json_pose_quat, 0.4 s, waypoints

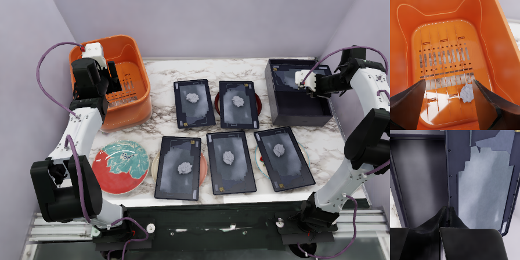R 439 -379 153, 43 42 -80, 89 -8 44, 5. L 470 362 225, 93 12 -35, 13 -99 0, 65. Camera -102 76 851, 49 -2 -87, -4 -100 0
{"right": {"position": [0.439, -0.379, 0.153], "rotation": [0.010, 0.663, 0.679, 0.316], "gripper": 0.005}, "left": {"position": [0.470, 0.362, 0.225], "rotation": [0.037, -0.819, -0.054, -0.570], "gripper": 0.065}}

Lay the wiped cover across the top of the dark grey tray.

{"right": {"position": [0.443, -0.383, 0.098], "rotation": [0.032, 0.657, 0.681, 0.321], "gripper": 0.000}}
